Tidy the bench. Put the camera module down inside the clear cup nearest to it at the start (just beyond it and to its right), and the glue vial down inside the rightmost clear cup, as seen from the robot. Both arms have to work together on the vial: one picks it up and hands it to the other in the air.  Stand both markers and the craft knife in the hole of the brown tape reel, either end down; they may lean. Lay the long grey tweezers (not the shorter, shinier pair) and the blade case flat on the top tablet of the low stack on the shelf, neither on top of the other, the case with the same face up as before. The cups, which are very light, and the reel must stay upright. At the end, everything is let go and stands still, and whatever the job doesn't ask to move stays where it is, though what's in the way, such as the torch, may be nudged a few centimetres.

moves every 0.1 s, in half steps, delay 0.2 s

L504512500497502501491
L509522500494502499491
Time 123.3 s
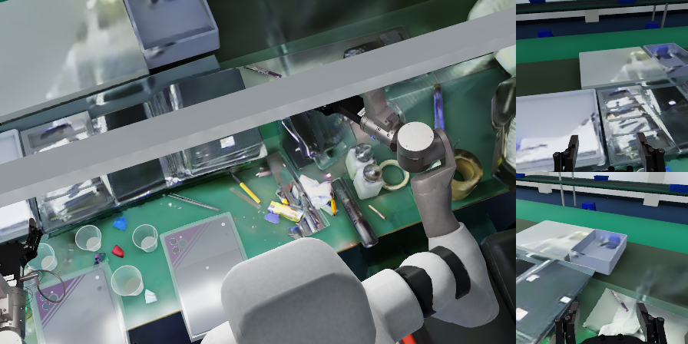C566 R529765423433526570572499569070e602783310 L381765343477527594597501523071e449792238

L520552501486506497494
L529574501477508497500
L538598500470510498500
L546610499466514496500
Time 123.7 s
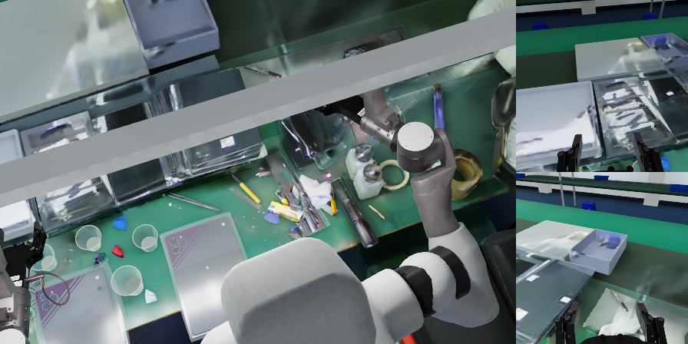C566 R529765423433526570572499569070e602783310 L384774343480536591598502520062e448791235

L549618496463514494500
L547616495463514494500
L547614495463514494500
L545614496460514495500
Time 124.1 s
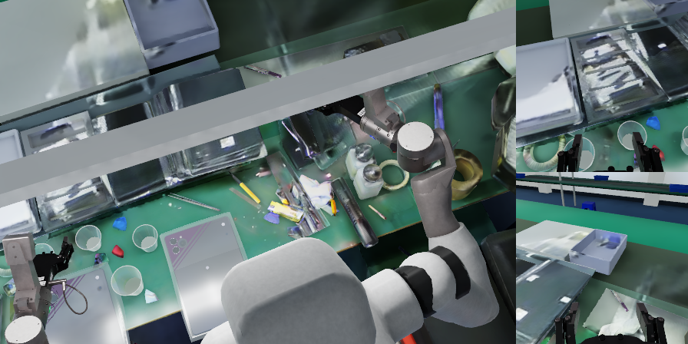C566 R529765423433526570572499569070e602783310 L393796343490558581599503510062e444789229

L539598498464514495500
L530582500469514495500
L518554500479510498500
L508532502487506500500
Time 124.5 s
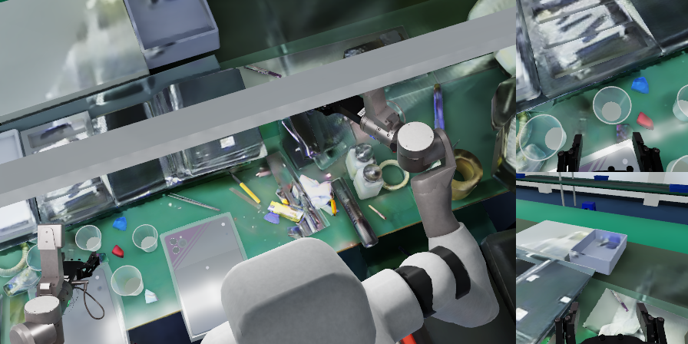C566 R529765423433526570572499569070e602783310 L401817341499577563600501500062e437786228

L504514502494502499500
L501504503
hold
hold
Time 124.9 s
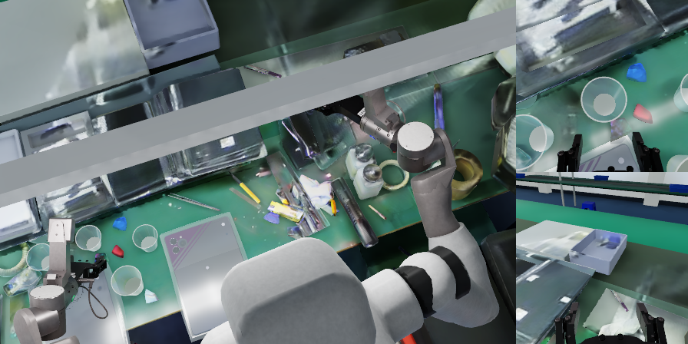C566 R529765423433526570572499569070e602783310 L402821342501581559600500498062e433785230

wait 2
L504504502
L507508504
L508508506
L508508506
L508508506
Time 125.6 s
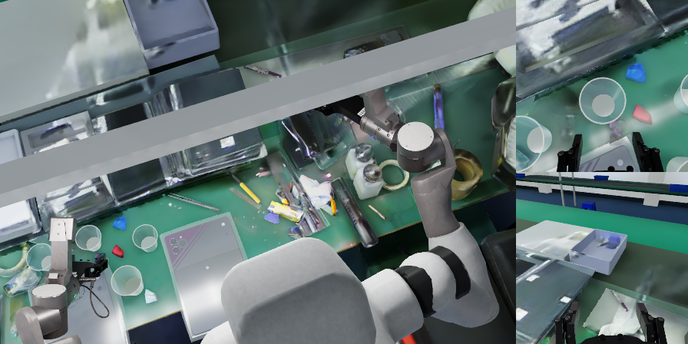C566 R529765423433526570572499569070e602783310 L403823342501581559600500498062e433786231

L508508506
L506510505
L506510505
L506508505
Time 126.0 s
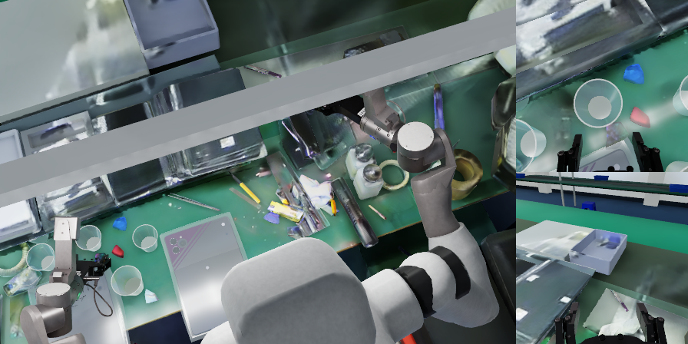C566 R529765423433526570572499569070e602783310 L404824343501581559600500498062e434786231

L506510505
L506512505e517510511
L504510505e517510511
L505510503
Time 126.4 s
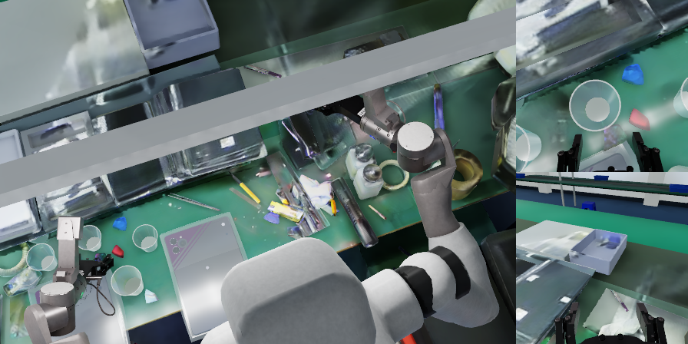C566 R529765423433526570572499569070e602783310 L405827344500581558600501498062e436787232

L501512503
L502512501
L503510499
L503508499
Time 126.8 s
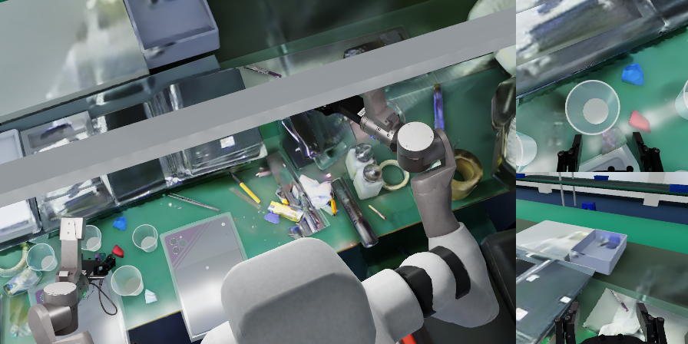C566 R529765423433526570572499569070e602783310 L405828345501581559600501498062e438788233

L503508499
L502508501
L503510499e515508510
L503510499e518508509
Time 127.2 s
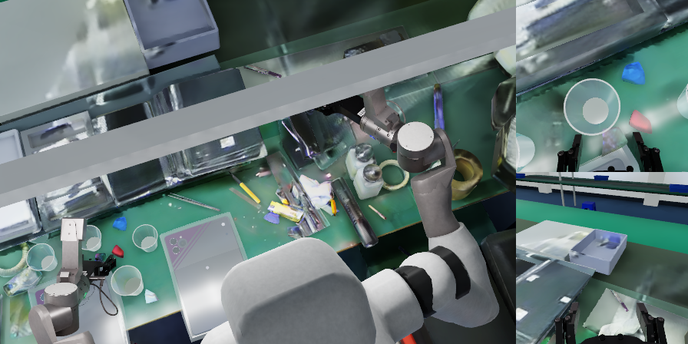C566 R529765423433526570572499569070e602783310 L405830345501581559600500498062e439789233

L504508502
L500508500
L501504498
L501504498
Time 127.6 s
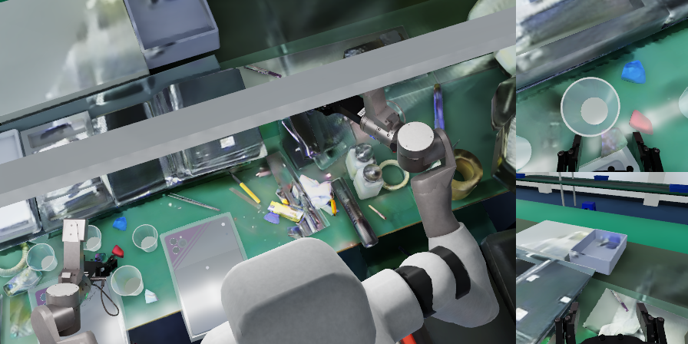C566 R529765423433526570572499569070e602783310 L406831345501581559600501498062e441790234

L500500500
hold
hold
hold
L500500500500500500461
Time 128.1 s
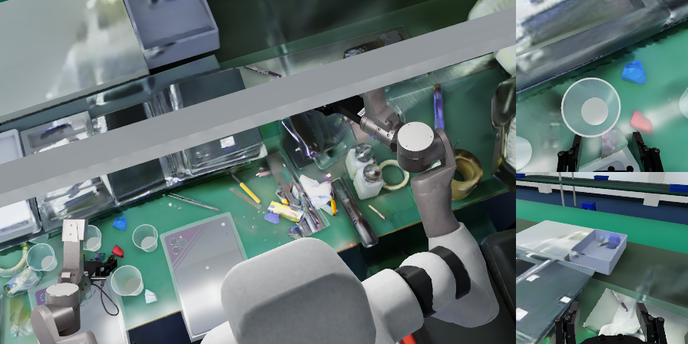C566 R529765423433526570572499569070e602783310 L405831345501581559600501498062e441790234

L500500500500500500461
L500502500500500500475
L500500500500500500492
L500500500500500500492
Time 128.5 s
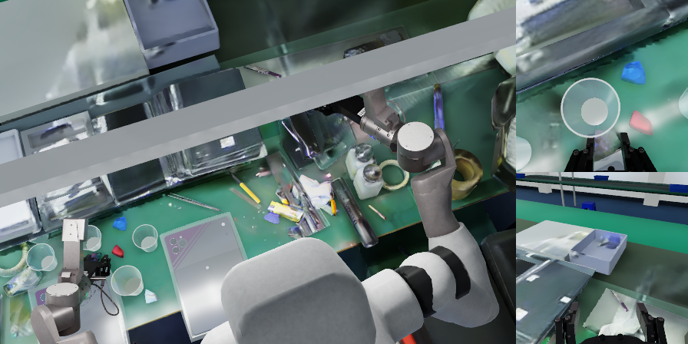C566 R529765423433526570572499569070e602783310 L405831345501581559600500498031e441790234

L500500500500500500492
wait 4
L500494500
L500488500
L492474489504504500490
L483464480507506499490
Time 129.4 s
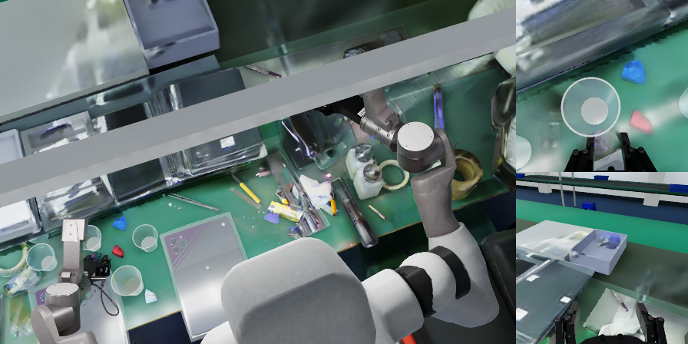C566 R529765423433526570572499569070e602783310 L405830345501581559600500498031e440789233

L465452464519514494490
L456438455532526490490
L470438493539528493490
L499438545542530493490
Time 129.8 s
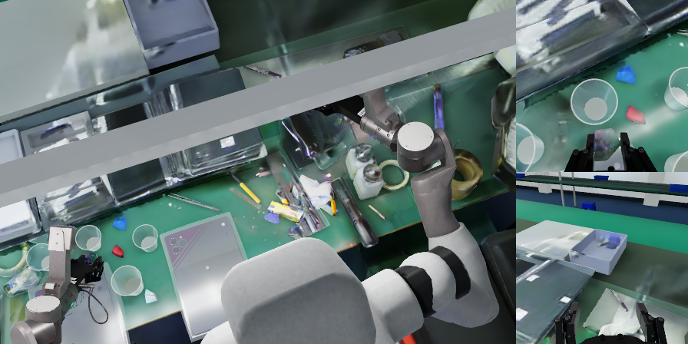C566 R529765423433526570572499569070e602783310 L402819340514570570599496484031e438787230

L516458569540532492490
L507484569539528493490e458494541
L505498547526518493490e459488522
L495506522508510497490
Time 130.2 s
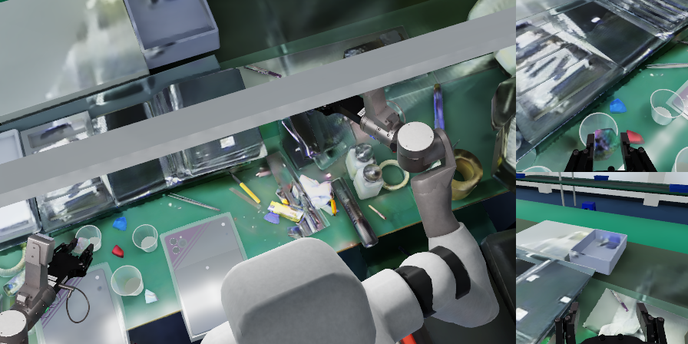C566 R529765423433526570572499569070e602783310 L404810352535544583592500461031e434786232

L499498511504506500490
L498498504
hold
hold
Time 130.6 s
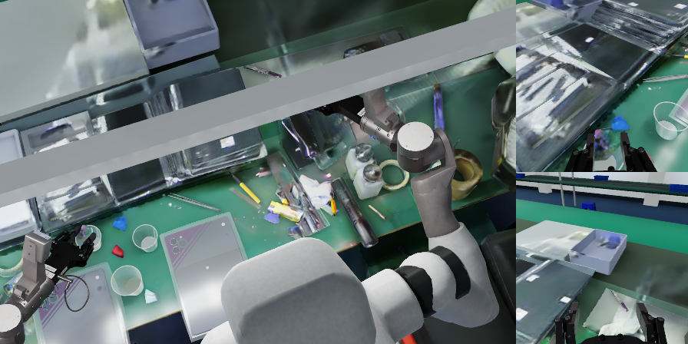C566 R529765423433526570572499569070e602783310 L403811354539541583591500458031e430785235

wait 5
L502508501
L502518501
L502528501
L502534501e489492490
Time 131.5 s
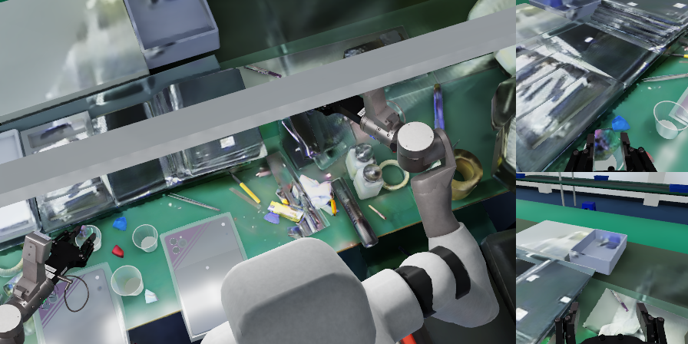C566 R529765423433526570572499569070e602783310 L403812354539540583590501457031e429785235

L502526501e484488487
L500522496
L502510496
L501504498
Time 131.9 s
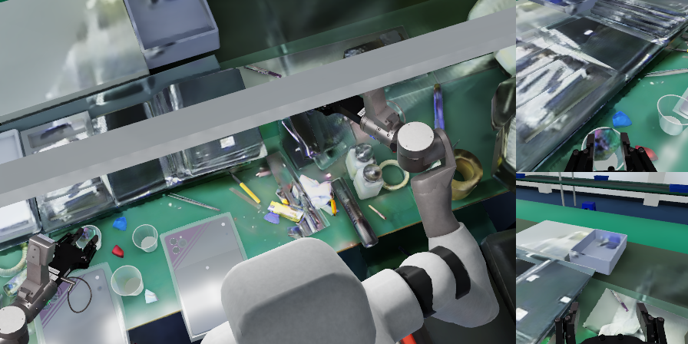C566 R529765423433526570572499569070e602783310 L404817355539540583590501457031e428784234

hold
hold
hold
L500502500498498499514
L500500500498498499506
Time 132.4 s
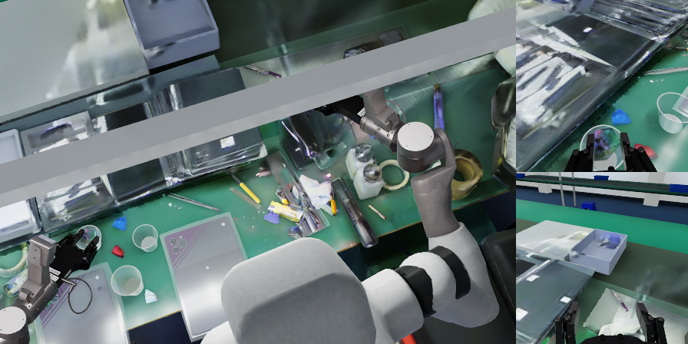C566 R529765423433526570572499569070e602783310 L404817354539540583590501457031e428784234

hold
hold
hold
hold
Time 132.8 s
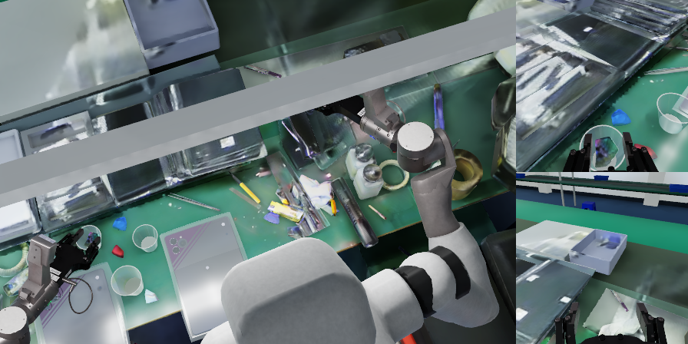C566 R529765423433526570572499569070e602783310 L404817354539541583591500458037e428784233

hold
L500496500
L500490500
L506472485504506505500
L509456471510510507500
L502442488515518515500e466472478
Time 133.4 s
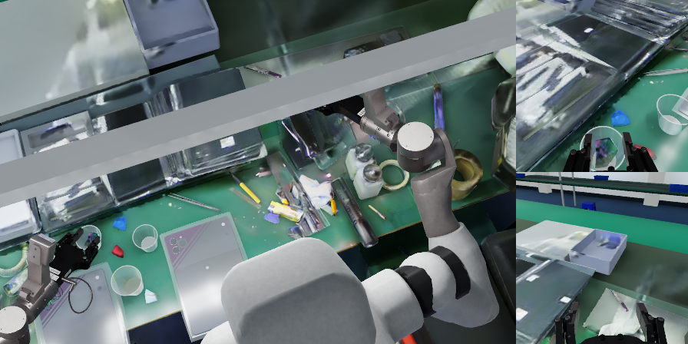C566 R529765423433526570572499569070e602783310 L404814353539540583590501457037e427783233

L496434512519524519500e447468502
L491454518517518515500
L493476514511512510500
L497494505503506504500e479486505
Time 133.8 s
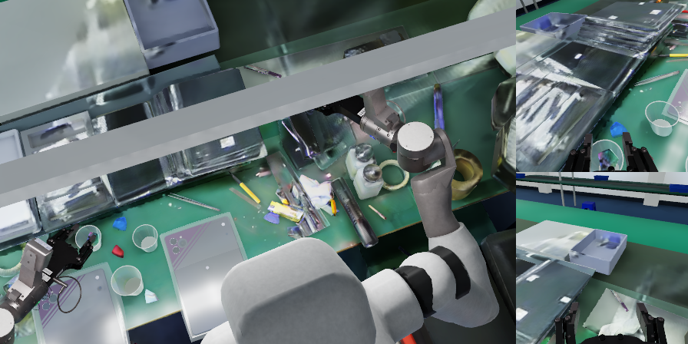C566 R529765423433526570572499569070e602783310 L404803353546534582583516446037e421779231

L496496503e483488498
hold
hold
hold
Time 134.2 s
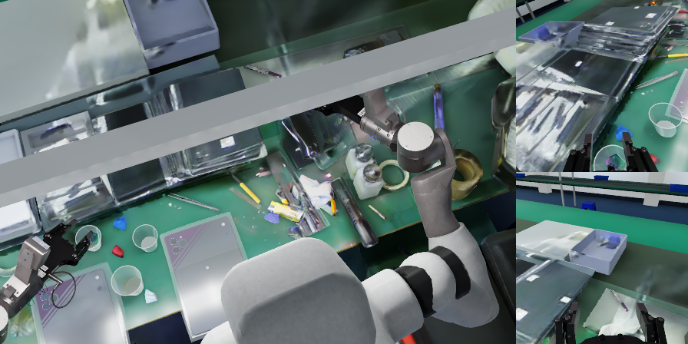C566 R529765423433526570572499569070e602783310 L404802354548534581581518444037e419777232

hold
R502506492503496495460
R504514484503490490460
R509528471507478479462
R514538460512470468480
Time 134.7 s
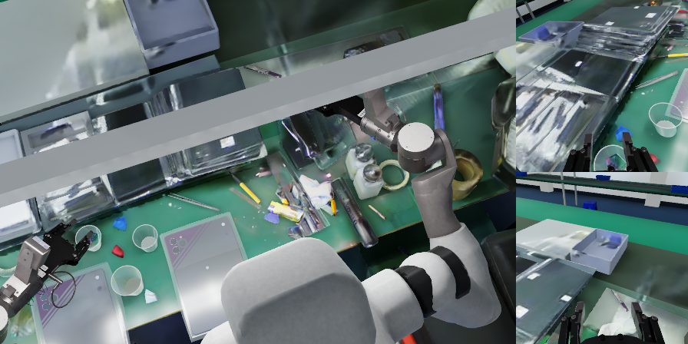C566 R529766421431527567569496572039e606780309 L404802354548534581581518444037e419777232

R519550454512462459491
R519554451514456455500
R521552455515456454500
R519550454515456454500
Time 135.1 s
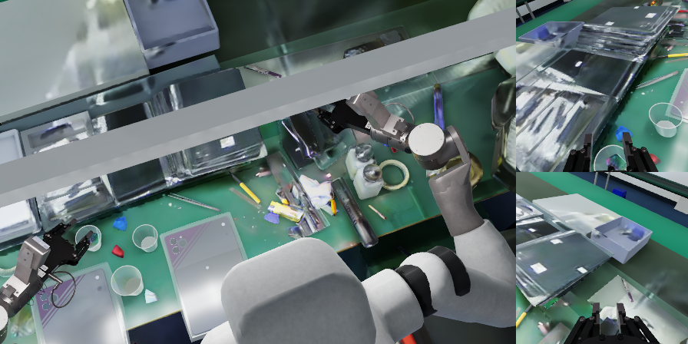C566 R531773412423540551542472586020e617770310 L404802354548534581581518444037e418777232

R519546456515454454500
R518546457514454455500
R519546460514454455500
R517546459514454455500
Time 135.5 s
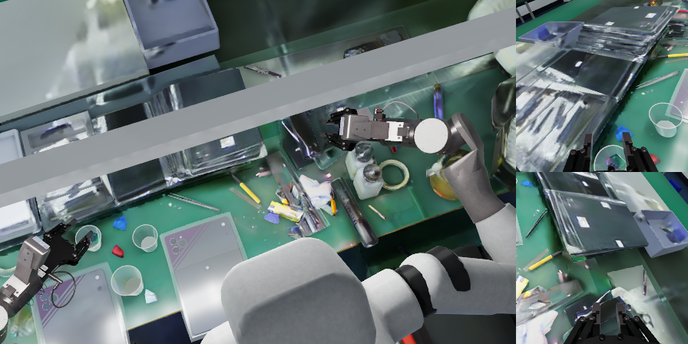C566 R535783402426560530499454589020e626757315 L404802354548534581581518444037e418777232

R517544459514452455500
R517546459514452455500
R517548459516452456500
R514548455513452457500e506428548
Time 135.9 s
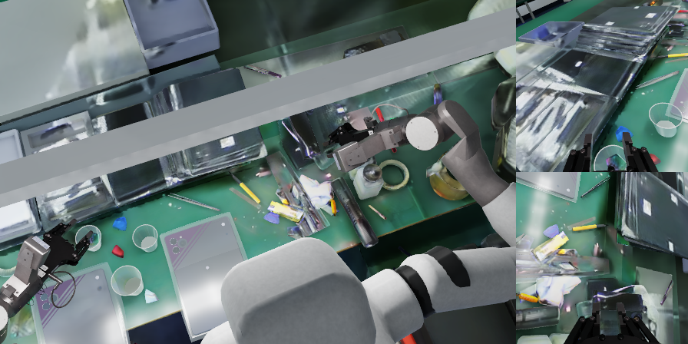C566 R538792394442580515454452575020e630745323 L404802354548534581581518444037e418777232

R514550455513452457500e500422556
R516552456514450455500
R514554455511450456500
R512554455511448456500
